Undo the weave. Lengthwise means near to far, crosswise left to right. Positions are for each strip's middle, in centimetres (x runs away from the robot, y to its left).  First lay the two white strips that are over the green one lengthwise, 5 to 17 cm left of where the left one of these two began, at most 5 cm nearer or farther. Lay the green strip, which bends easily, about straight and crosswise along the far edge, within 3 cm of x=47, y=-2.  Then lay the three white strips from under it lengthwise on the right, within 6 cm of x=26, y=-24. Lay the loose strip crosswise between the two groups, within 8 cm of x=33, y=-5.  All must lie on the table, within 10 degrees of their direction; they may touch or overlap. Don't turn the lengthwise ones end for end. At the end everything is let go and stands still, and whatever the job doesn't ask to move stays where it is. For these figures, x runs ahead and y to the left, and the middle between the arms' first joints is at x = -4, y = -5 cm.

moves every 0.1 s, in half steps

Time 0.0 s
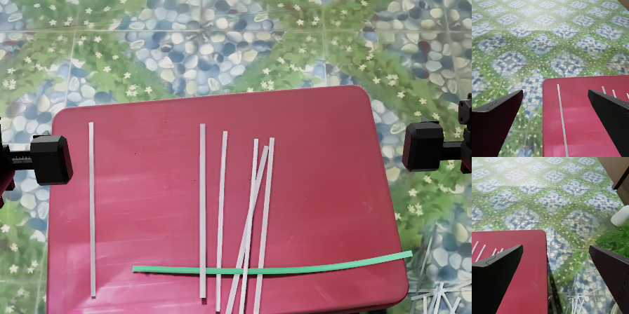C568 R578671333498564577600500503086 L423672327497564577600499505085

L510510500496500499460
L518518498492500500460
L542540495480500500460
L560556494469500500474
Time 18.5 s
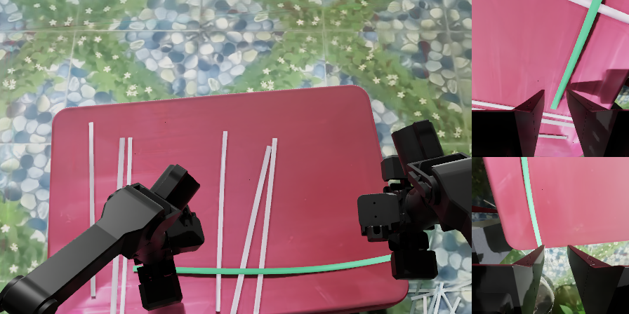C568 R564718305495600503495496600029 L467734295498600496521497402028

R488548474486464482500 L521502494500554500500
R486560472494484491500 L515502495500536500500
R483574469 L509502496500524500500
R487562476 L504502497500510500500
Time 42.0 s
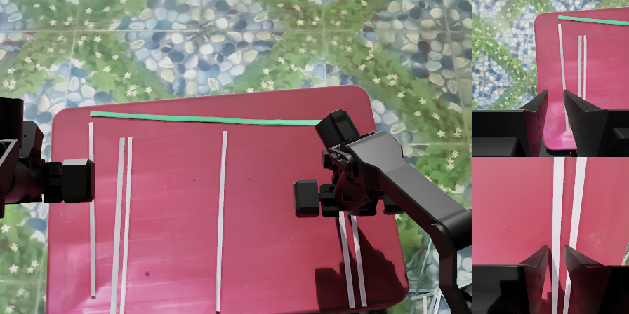C568 R549739318502600497600499502020 L426701319499595530600500504020

R496478501
R469470500500500500505
R443468500500502500505
R408480499
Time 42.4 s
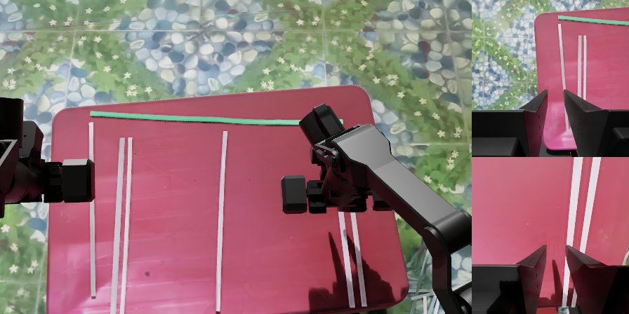C568 R542733319502600497600498502024 L426701319499595530600500504020

R387496499500504500500
R375504499
R375502499502504502500
R377504497502504502500
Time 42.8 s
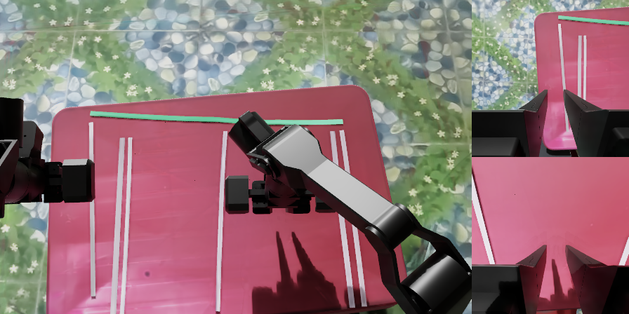C568 R520734318502600498600498500024 L426701319499595530600500504020

R377504499500504500500
R396504499
R414502499500504500500
R445502499
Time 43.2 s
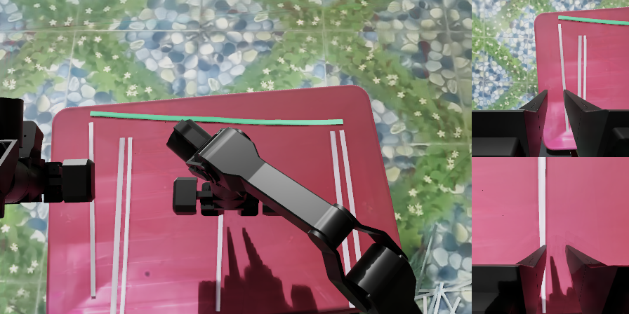C568 R498735318502600498600498498024 L426701319499595530600500504020

R463500500
R485500499
R494498499
R500500500
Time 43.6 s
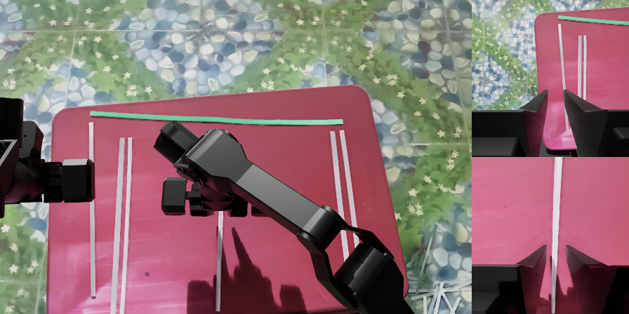C568 R494735318502600498600498497024 L426701319499595530600500504020

hold
hold
R500504500
R500508500
R500510500
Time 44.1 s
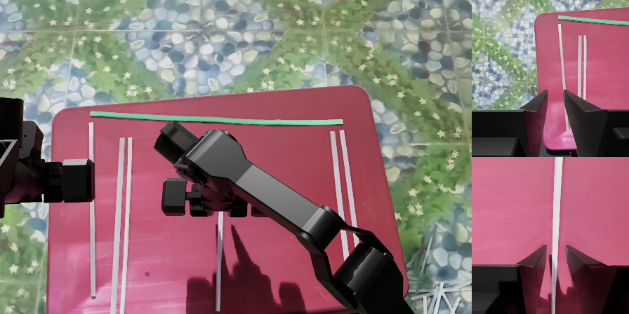C568 R494736318502600498600498497024 L426701319499595530600500504020

R500508500
R500508500
R500508500
R500510500
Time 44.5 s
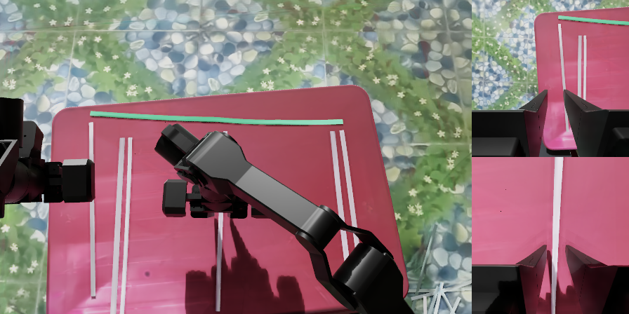C568 R494738318502600498600498497024 L426701319499595530600500504020

R500508500
R500508500
R500506500
R502508500
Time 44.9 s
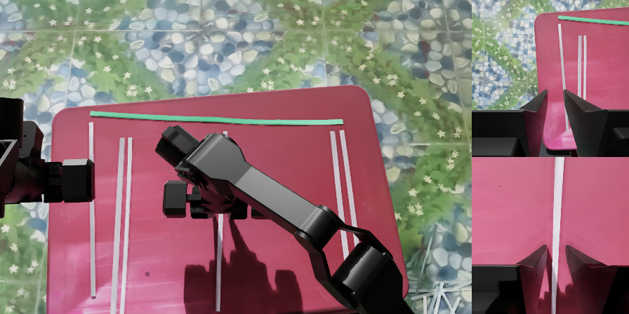C568 R494739318502600498600498497024 L426701319499595530600500504020

R500510500
R500510500
R500500500
hold
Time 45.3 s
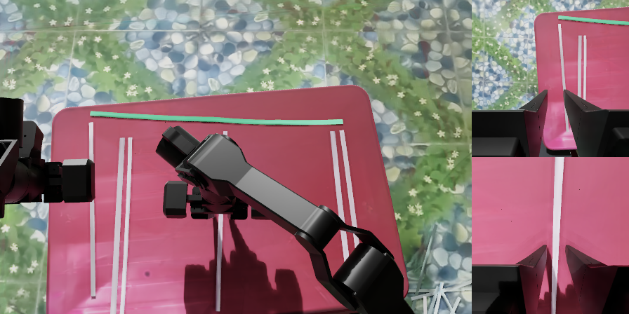C568 R494739318502600498600498497024 L426701319499595530600500504020

hold
hold
R500504500500500500495
R500504502500500500495
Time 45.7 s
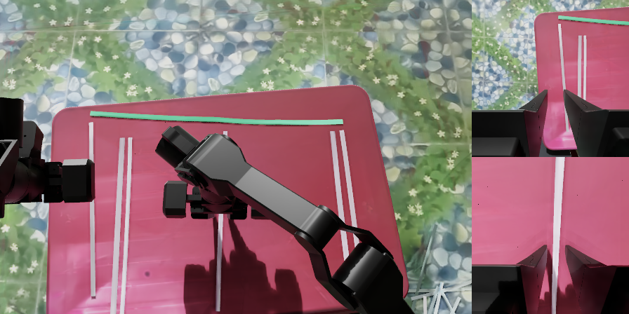C568 R494739318502600499600498497020 L426701319499595530600500504020

R500504500500500500490
R502504502
R502504500500500500489
R504504499500500500495
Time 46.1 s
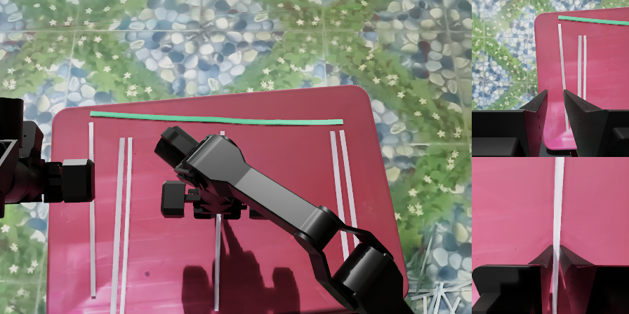C568 R493739318500600499600500497006 L426701319499595530600500504020

R504504501
hold
R502492500
R502480500
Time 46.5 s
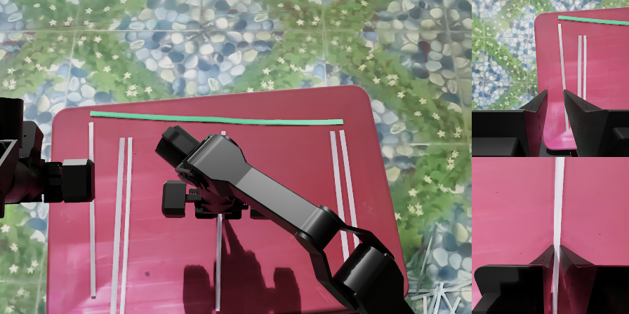C568 R494739318501600499600499497005 L426701319499595530600500504020

R500468500500500500507
R496458501
R496472501
R494488501
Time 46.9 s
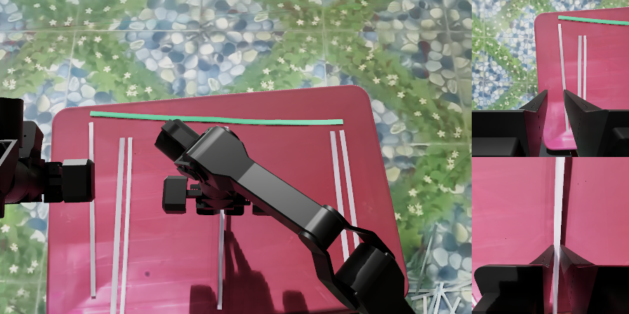C568 R495734318502600498600498497005 L426701319499595530600500504020

R496496501
R496496499
R496496499
R496494501
R498496500
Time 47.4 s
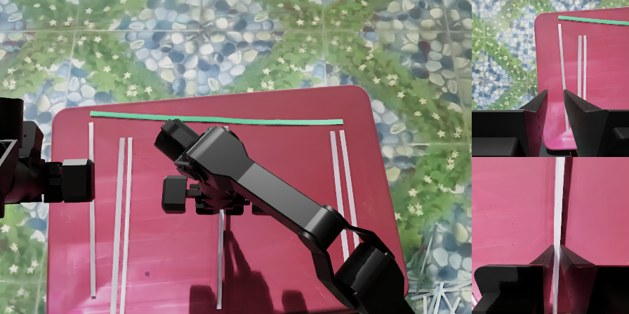C568 R495734318502600498600498497005 L426701319499595530600500504020

hold
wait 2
R514500499
R527500501
R562498501500498498500
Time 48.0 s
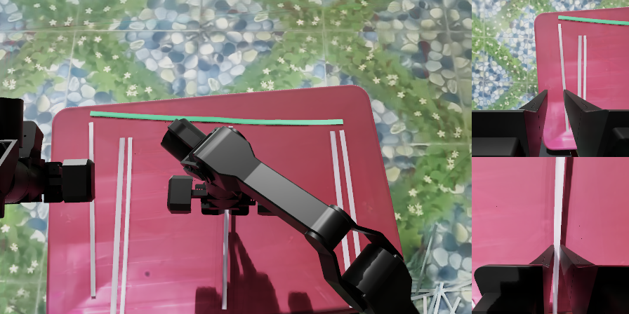C568 R498734318502600498600498497005 L426701319499595530600500504020

R590498502
R619498502500496498500
R631498503500494500500
R637498502
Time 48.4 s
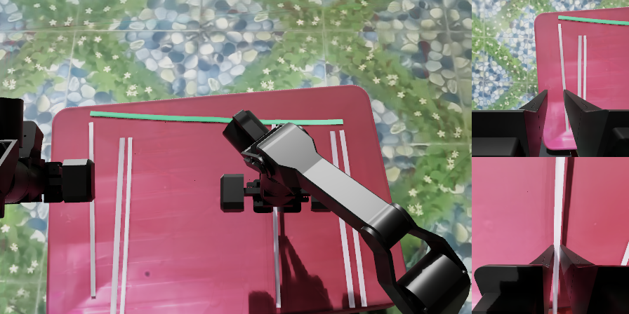C568 R522733319502600498600498500005 L426701319499595530600500504020

R637498502500496500500
R613512501
R590526500500496500500
R545532501
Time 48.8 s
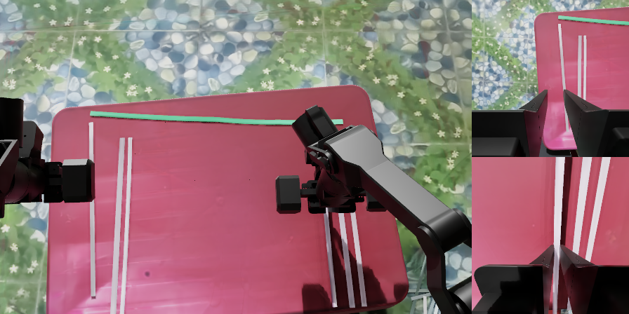C568 R543735319502600498600499502005 L426701319499595530600500504020

R516532501
R500518500502498500515
R500508500500500500515
R500502500500500500508
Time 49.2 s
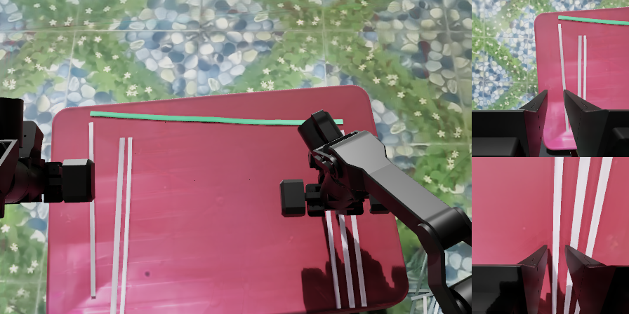C568 R544739319501600498600499503021 L426701319499595530600500504020

hold
hold
hold
hold
R500486502 L504510501496500499500
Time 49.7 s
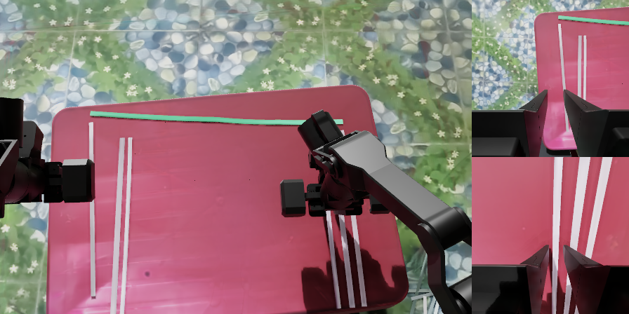C568 R544738319501600498600499503018 L426702319499595530600500504020

R500474500 L509520502489498498500
R513444503502500500540 L522548506477496499500
R529422502500500500540 L528570506469492498500
R561410510516500501540 L534596507458490496500
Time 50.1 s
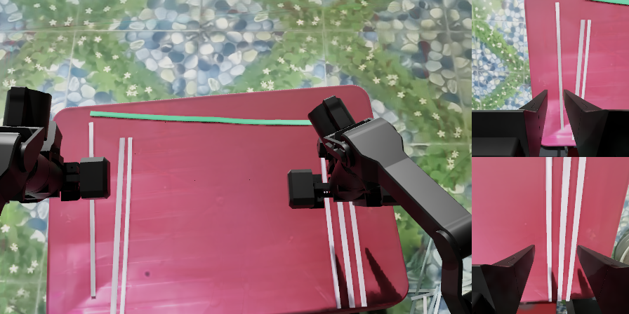C568 R548726320501600500600499502060 L430712320499599513600500507020

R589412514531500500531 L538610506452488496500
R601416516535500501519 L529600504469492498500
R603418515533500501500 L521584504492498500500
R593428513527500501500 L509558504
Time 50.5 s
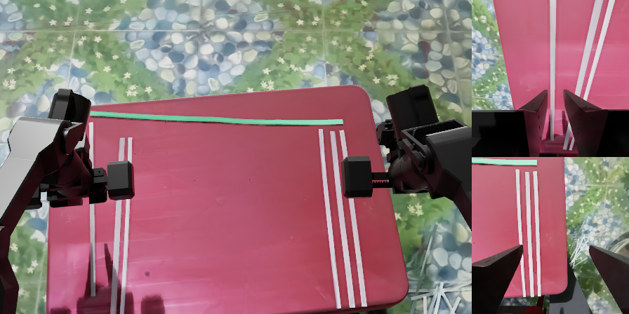C568 R567710323501598522600499502085 L435731321500600497599500511020

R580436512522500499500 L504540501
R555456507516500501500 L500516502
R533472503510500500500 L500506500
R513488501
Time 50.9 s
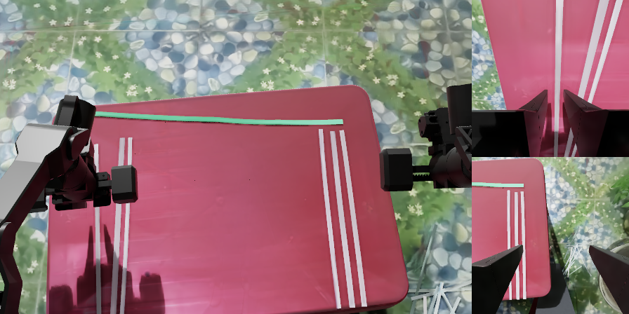C568 R578702325501595532600499501085 L436734321500600497599500511020

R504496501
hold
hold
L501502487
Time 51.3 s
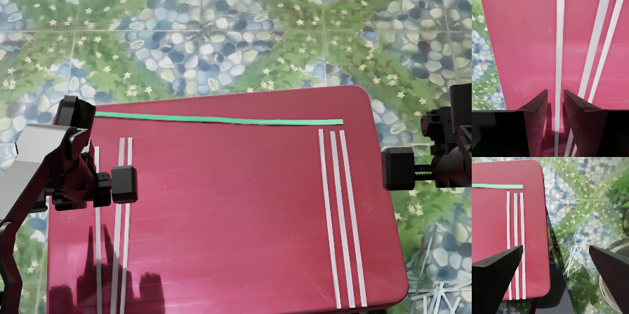C568 R578701325501595532600499501085 L435734320500600497599500511020

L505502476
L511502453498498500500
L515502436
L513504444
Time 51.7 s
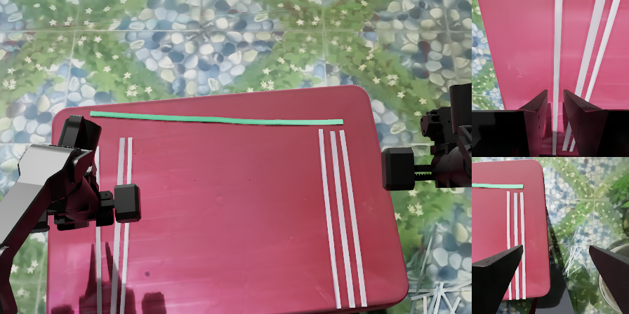C568 R578701325501595532600499501085 L437734312500600496599501512020

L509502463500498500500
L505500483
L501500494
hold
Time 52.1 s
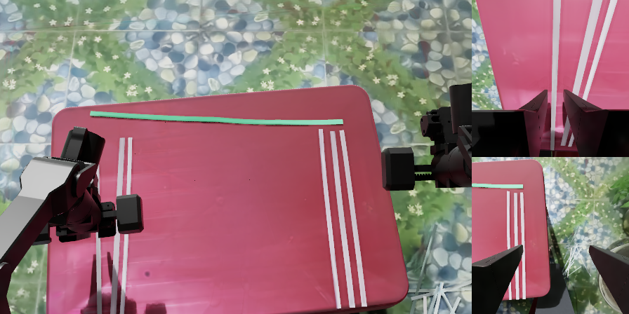C568 R578701325501595532600499501085 L439734307500600496599501513020

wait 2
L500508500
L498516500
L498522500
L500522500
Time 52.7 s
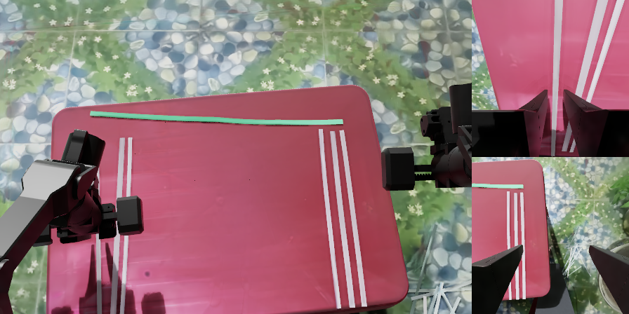C568 R578701325501595532600499501085 L438737307500600496599501513020

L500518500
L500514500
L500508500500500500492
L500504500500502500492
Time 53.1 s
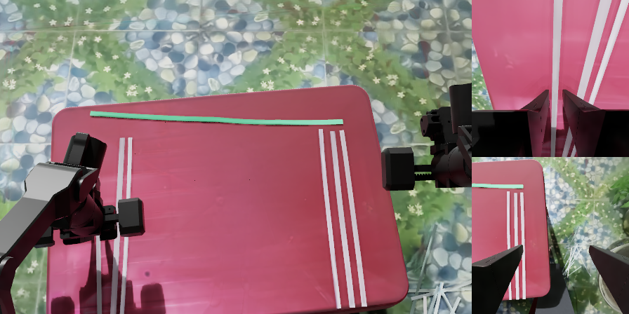C568 R578701325501595532600499501085 L439739307501600497599500513013

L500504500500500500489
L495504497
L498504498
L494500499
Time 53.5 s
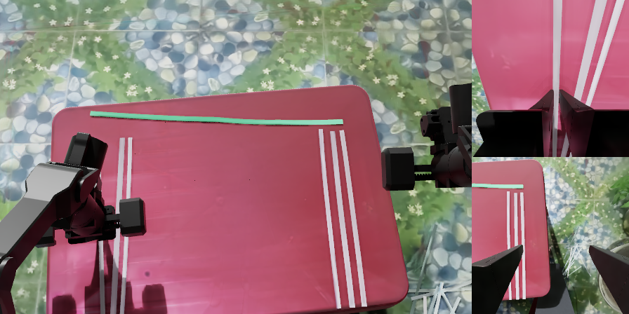C568 R578701325501595532600499501085 L439739308501600497599499512005

L498488498
L496478499
L498466502500500500507
L500460500
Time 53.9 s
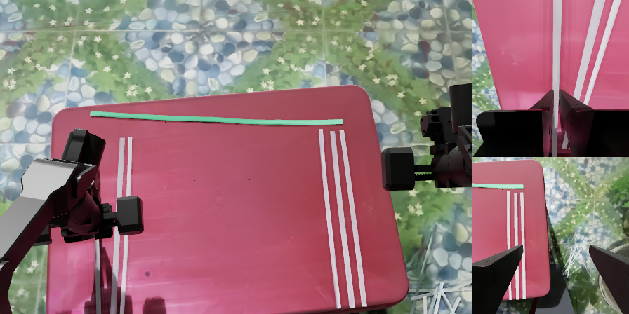C568 R578701325501595532600499501085 L438735307499600496599501513005

L500474500
L500490500
hold
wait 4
L509498506500508500500
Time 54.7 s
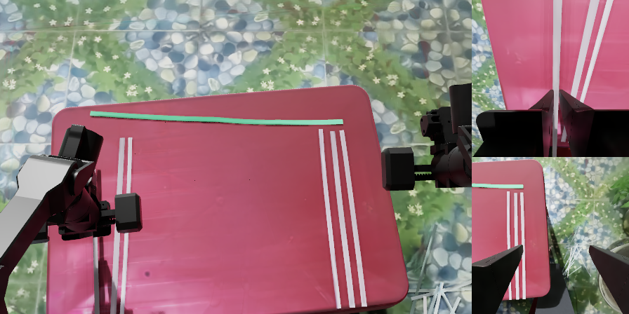C568 R578701325501595532600499501085 L439732308500600496599501512005

L518500508500516500500
L544498517500538500500
L565498525500554500500
L585496535500570500500
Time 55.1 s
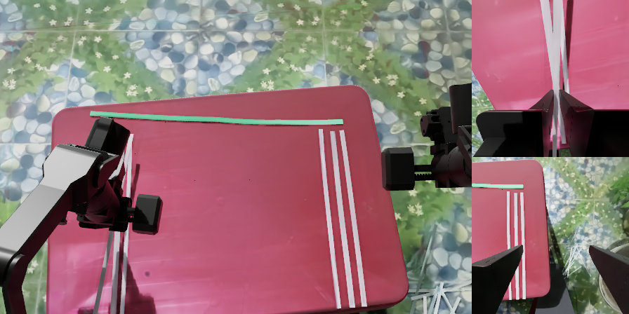C568 R578701325501595532600499501085 L446732311499600496599500489005

L596496537500578500500
L600496538500582500500
L600498538500584500500
L600498540500584500500
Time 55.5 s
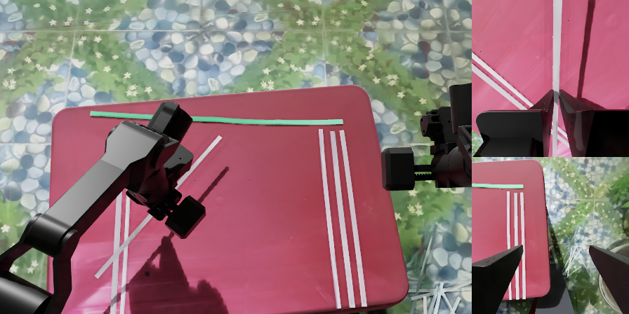C568 R578701325501595532600499501085 L468732320499600496574499433005

L598496541500584500500
L598496539500582500500
L596496537500580500500
L571498528500570500500
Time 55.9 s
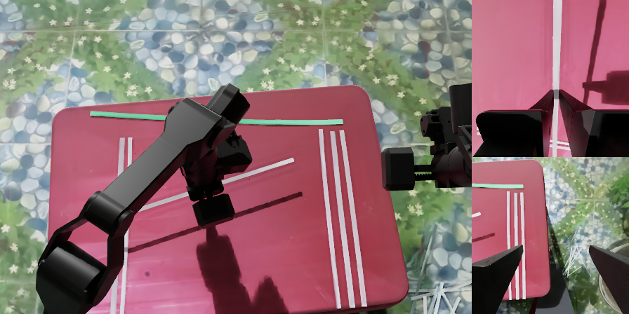C568 R578701325501595532600499501085 L487731328498600496527497404005

L549500518500560500500
L536516515500536500500
L536526515500518500500
L522532510
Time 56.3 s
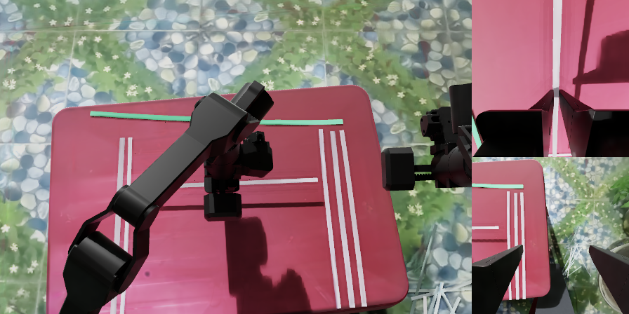C568 R578701325501595532600499501085 L494735331498600496504497400005

L509532502
L502522500500500500515
L500510500500500500515
L500502500500500500509
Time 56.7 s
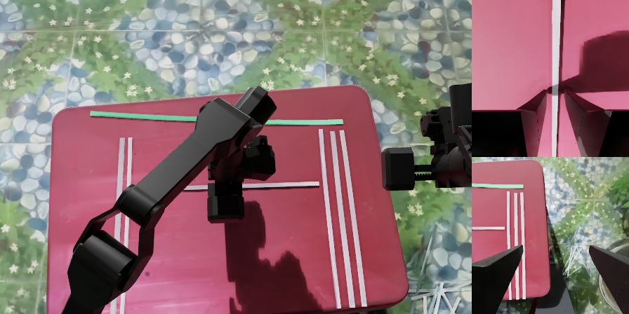C568 R578701325501595532600499501085 L495738331498600497504497400021

hold
hold
hold
hold
L498486500
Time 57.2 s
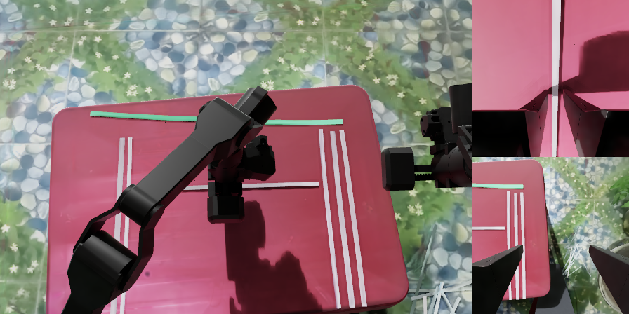C568 R578701325501595532600499501085 L495738331498600497504497400019

L498472500
L485450497500500500540
L468436494500500500540
L460446496505482497540
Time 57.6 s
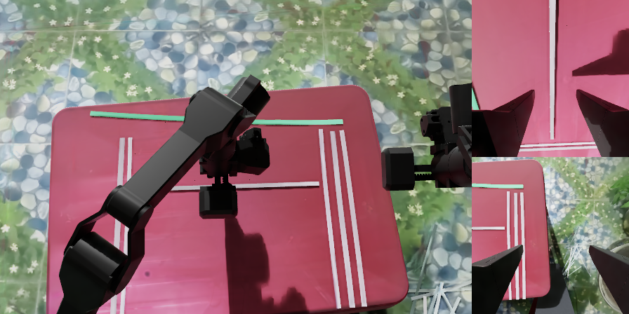C568 R578701325501595532600499501085 L491728330498600496505497400060

L462466496507462494532
L434472489510442490518
L407464485512434487505
L384456483514424487500
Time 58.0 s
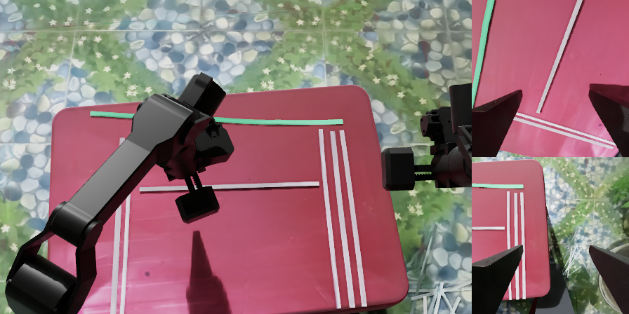C568 R578701325501595532600499501085 L476721328504600505544503410086

L377452481514420487500
L372452475514418487500
L371452478516418487500
L371454478516420487500
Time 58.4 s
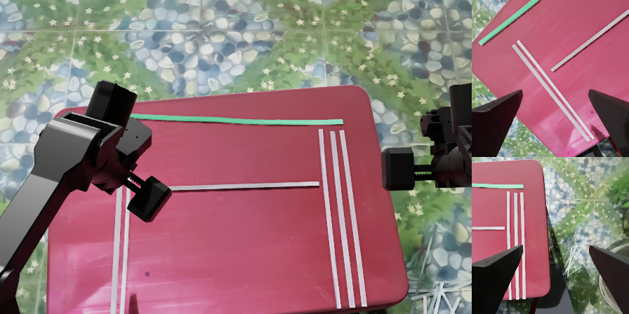C568 R578701325501595532600499501085 L454712324506599516582505442086

L369452480516420487500
L384456481514426487500
L396462483512434489500
L430474488507456492500
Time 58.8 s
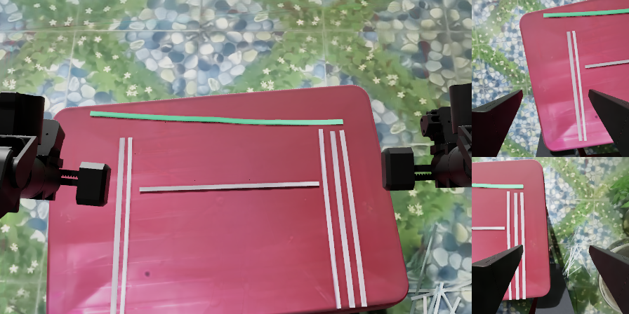C568 R578701325501595532600499501085 L429703320501596529600501495086

L455484491505472495500
L483492495502488498500
L494498499
hold
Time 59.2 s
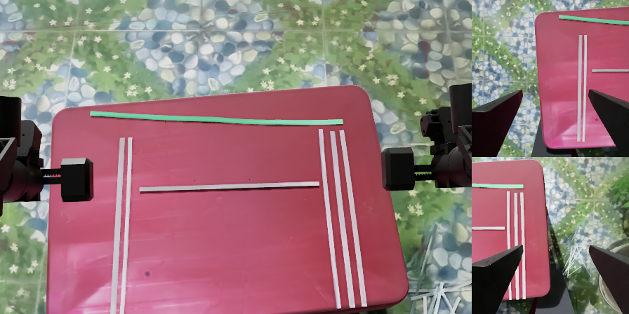C568 R578701325501595532600499501085 L425701319499595530600499504086

hold
hold
hold
hold
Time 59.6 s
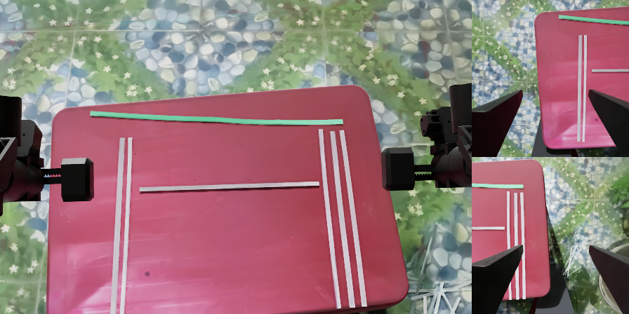C568 R578701325501595532600499501085 L425701319499595530600499504086

hold
hold
hold
hold
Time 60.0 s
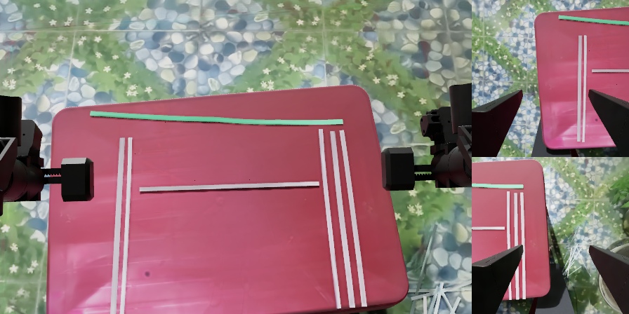C568 R578701325501595532600499501085 L425701319499595530600499504086

hold
hold
hold
hold
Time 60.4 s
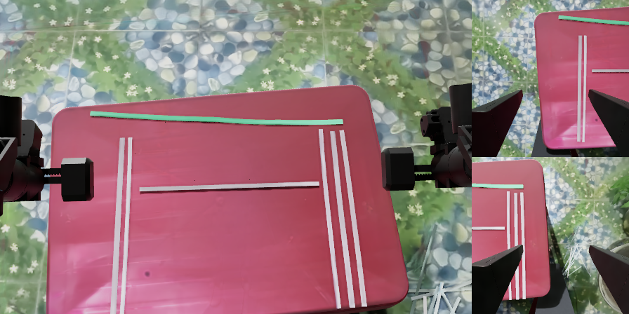C568 R578701325501595532600499501085 L425701319499595530600499504086

done
